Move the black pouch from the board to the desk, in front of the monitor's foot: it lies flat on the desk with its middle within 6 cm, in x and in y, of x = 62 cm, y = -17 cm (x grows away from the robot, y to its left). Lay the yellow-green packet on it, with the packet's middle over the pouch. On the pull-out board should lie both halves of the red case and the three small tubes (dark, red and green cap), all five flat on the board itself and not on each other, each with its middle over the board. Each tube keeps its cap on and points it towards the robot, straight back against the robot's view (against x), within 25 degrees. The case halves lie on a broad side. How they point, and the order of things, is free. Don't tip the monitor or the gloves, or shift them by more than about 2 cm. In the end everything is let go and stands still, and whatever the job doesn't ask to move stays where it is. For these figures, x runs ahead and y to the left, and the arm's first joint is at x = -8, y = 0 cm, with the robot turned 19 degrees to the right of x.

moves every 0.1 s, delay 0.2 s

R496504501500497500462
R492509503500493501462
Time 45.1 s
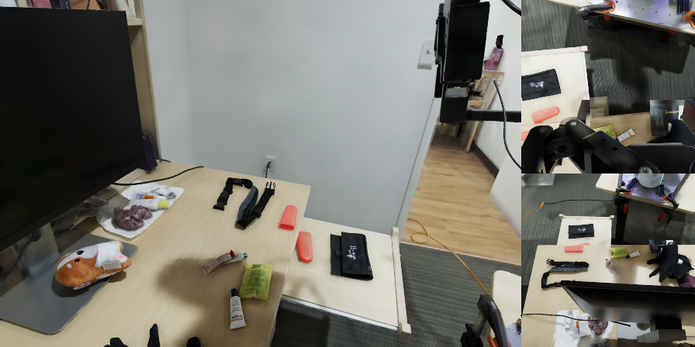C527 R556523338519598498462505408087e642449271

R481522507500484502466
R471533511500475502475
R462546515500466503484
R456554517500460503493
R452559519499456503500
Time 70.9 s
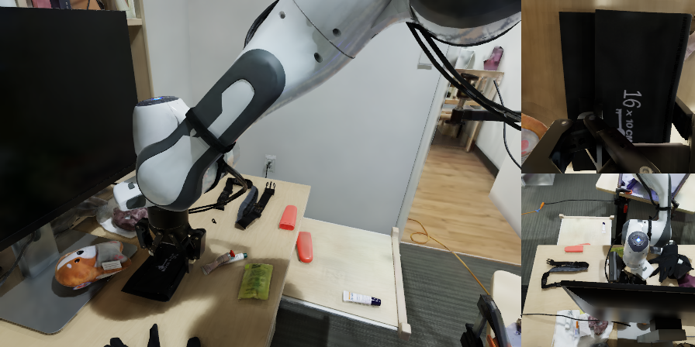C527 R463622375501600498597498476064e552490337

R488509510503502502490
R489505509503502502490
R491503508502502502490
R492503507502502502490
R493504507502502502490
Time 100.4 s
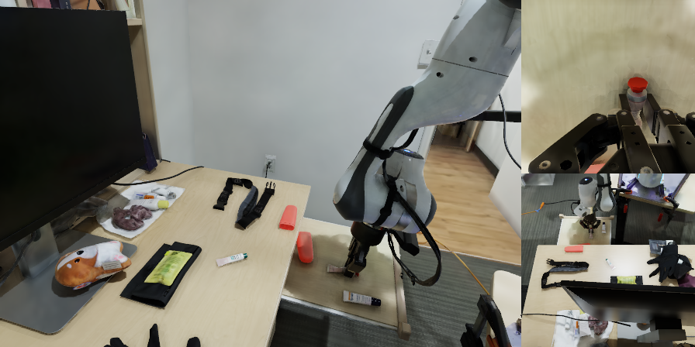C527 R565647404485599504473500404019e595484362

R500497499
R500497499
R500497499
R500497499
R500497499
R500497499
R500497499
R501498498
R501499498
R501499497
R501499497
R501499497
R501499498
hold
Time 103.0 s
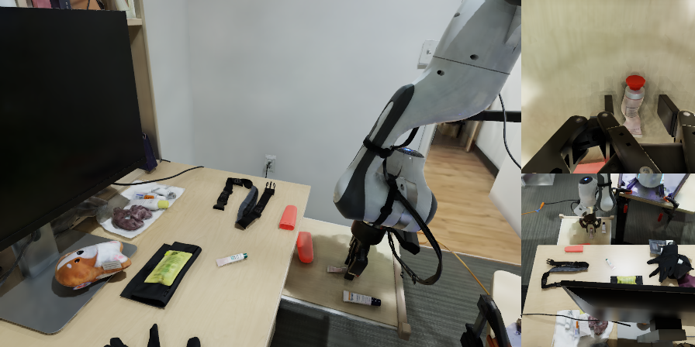C527 R565646404485599504474500403046e595483361

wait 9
R500494500
R500487500
R500467499
R500448498
R493428494500495499500
R486414489499491497500
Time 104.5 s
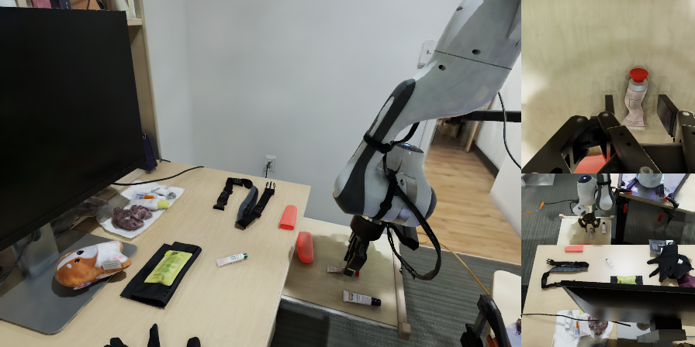C527 R565643406485599504474500404045e595480359

R466418483499486496500
R449427479500483495500
R433450476500481494500
R426471475501480493500
R423491479501480493500
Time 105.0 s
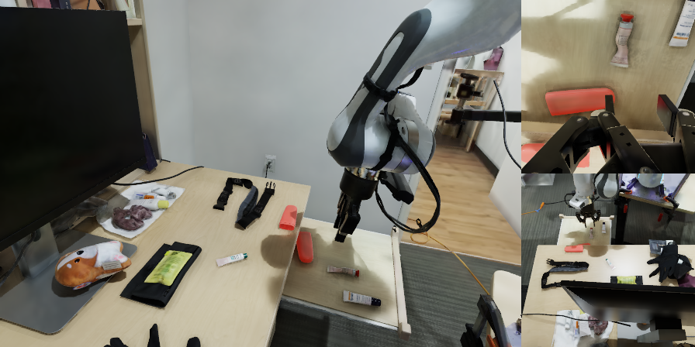C527 R552616405486599501487499401045e589462342

R421503485501480493500
R420509491501480494500
R418513496501480494500
R423516499502482494500
R428518501502483494500
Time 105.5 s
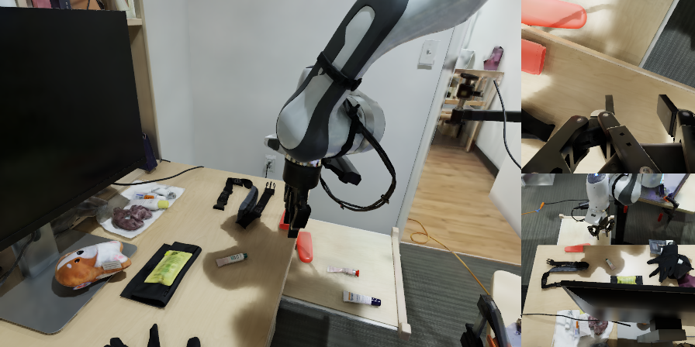C527 R520608394493600499512499401045e577461332

R442518504502486495500
R454518506502489496500
R470516509501492497500
R482515510501495497500
R491513510501497498500
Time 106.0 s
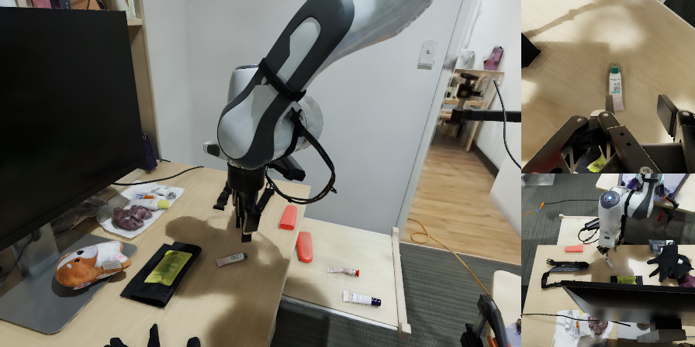C527 R496609390498600499530499405045e566468332

R496512509501498498500
R499511507
R500511506
R500511505
R499511505
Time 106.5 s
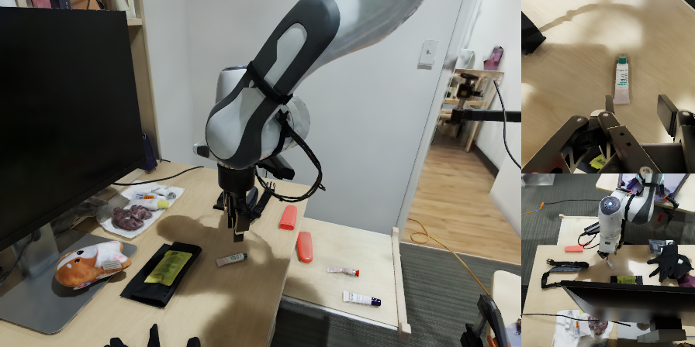C527 R493610391499600498532499405045e563471333

R499510504
R499507504
R499504503
R499501502
hold
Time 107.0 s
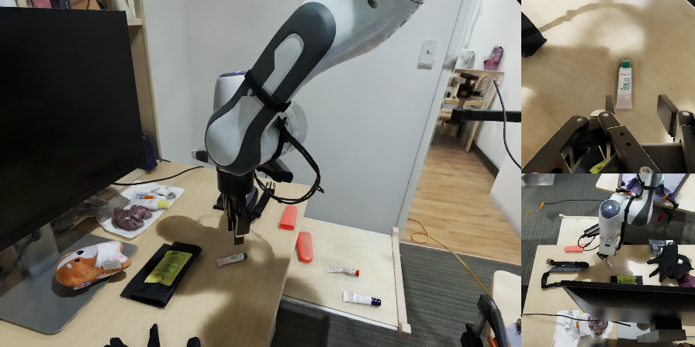C527 R493613392501600499533499406045e562472334

R500498500
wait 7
R501499499
R501499498
R501499498
R501499498
R501499498
R501499498
R501506498
R501513498
R501529499
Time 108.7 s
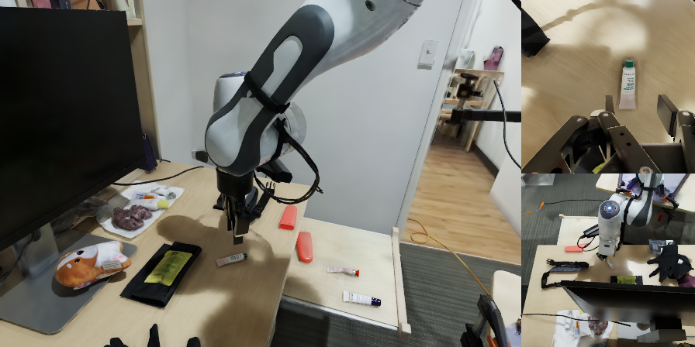C527 R493613393501600500533499406045e562473334

R500544500
R499548502
R497547503
R495536505
R492526507
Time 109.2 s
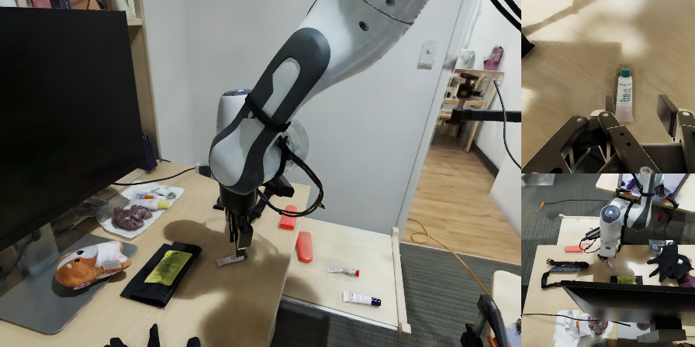C527 R495622391501600499533499406045e560477336

R491516508
R491510508
R492508508
R493507507
R495508506
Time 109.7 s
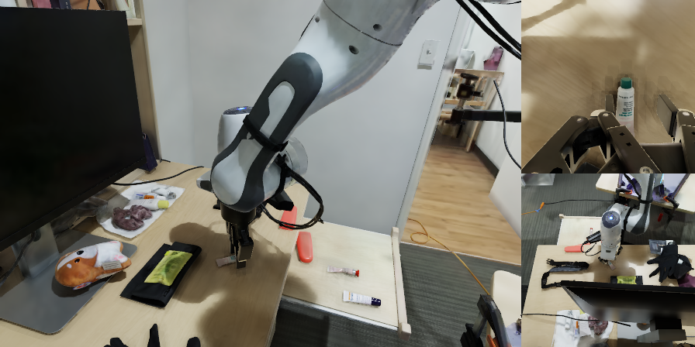C527 R495628391500600499533499406045e558481338

R497507504
R499504502
hold
R501498500
R502497499
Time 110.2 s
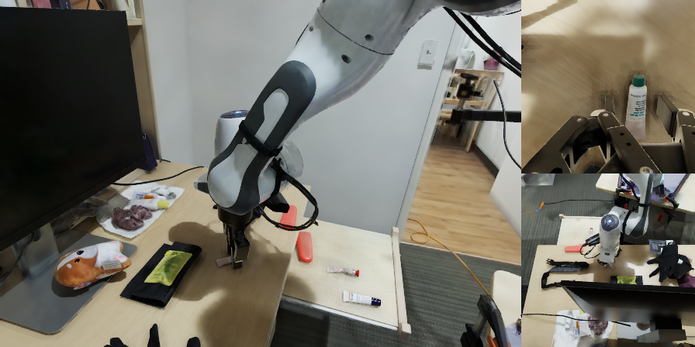C527 R493630393500600500533500406045e557484339

R503497498
R503498498
R502498498
R502497499
R502497499
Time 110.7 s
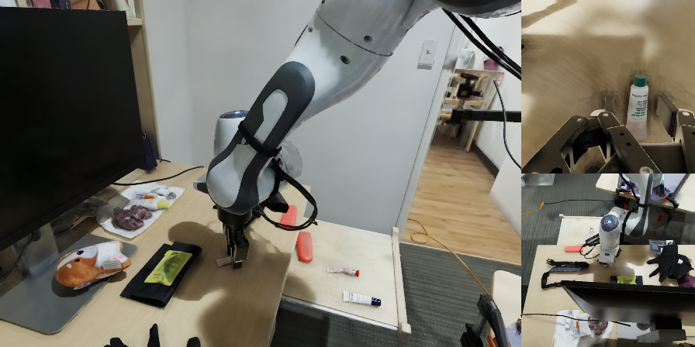C527 R493630393500600500533500406045e557484339

R501497499
R501497499
R501498499
R502498499
R502499499
R502500499
R502500499
R502500499
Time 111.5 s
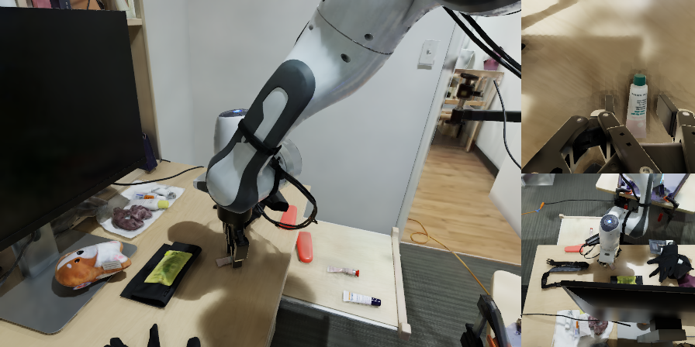C527 R493630393500600499533499406045e557484339

R502500499
hold
hold
hold
hold
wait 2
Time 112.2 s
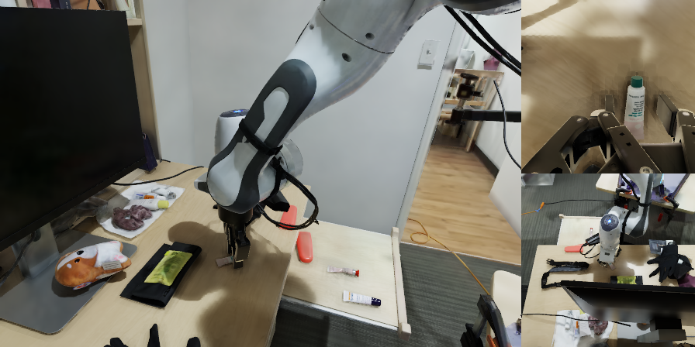C527 R493630393501600499533499406045e557483338

R499500500501500501460
R499500500501500501460
R499500500501500501460
R499501501501500501467
R499501501501500501476
R499501500500500500484
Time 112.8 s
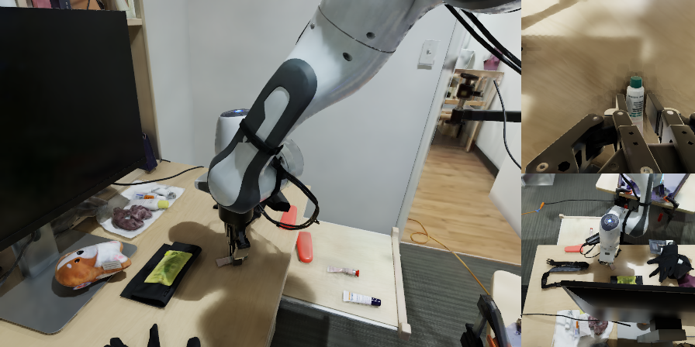C527 R493630392501600499533499406020e557483338

R499501500500500500485
R499501500500500500485
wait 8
R499494500
R499488500
R505471500500501500490
R511455500500502500490
R536450497499509499490
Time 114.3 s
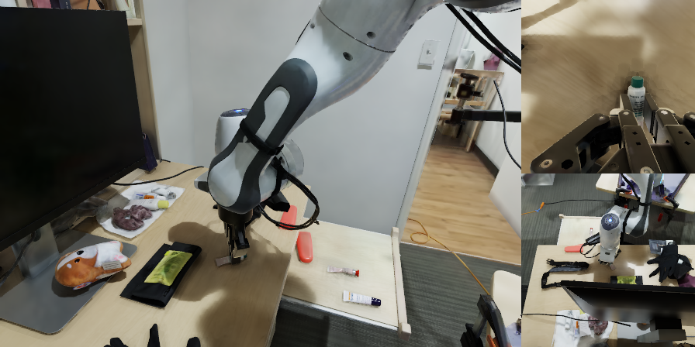C527 R493629393500600500533500406016e558482338

R560450493498516499490
R581463489498522499490
R591474486497525500490
R593489485498527501490
R591499484498527501490
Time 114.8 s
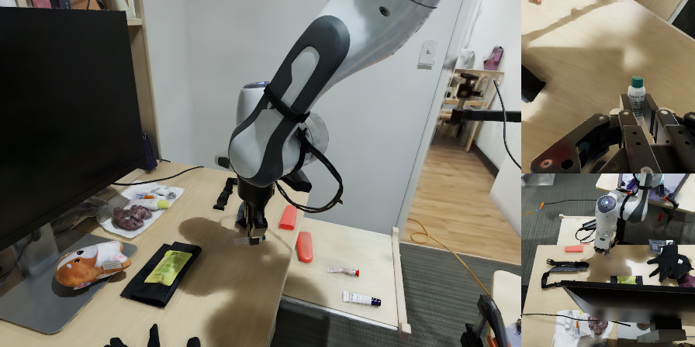C527 R507616395501600502521501402016e565471334

R581517485499527501490
R572532487499527502490
R551549490500525502490
R534563493500522502490
R515566496500515501490
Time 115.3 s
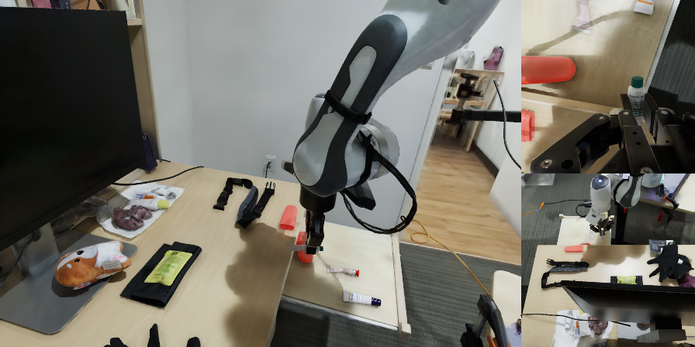C527 R539620392501600500490500400016e573464335

R502565498499510501490
R494553502499506502490
R490542507499505502490
R490529509499504503490
R491520509500504503490
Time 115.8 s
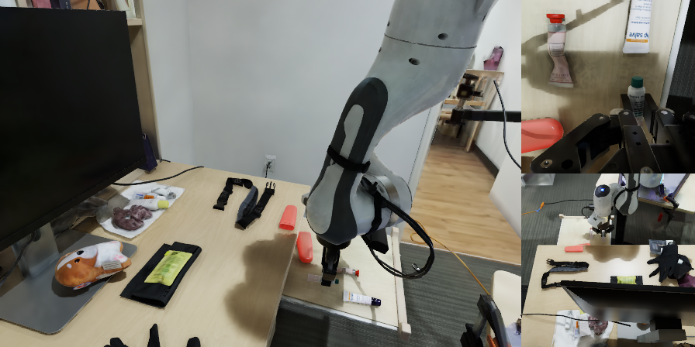C527 R547640388502600500478501403016e569475344

R492512508500504503490
R493508506499504502490
R493505505499503502490
R493504504499503502490
R493505504499503502490
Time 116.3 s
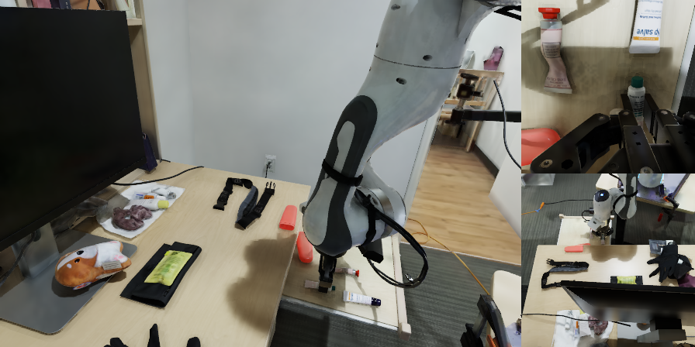C527 R547645389502600501477501403016e568481347

R494505503499503502490
R495505503499503502490
R497504502
R499503502
hold
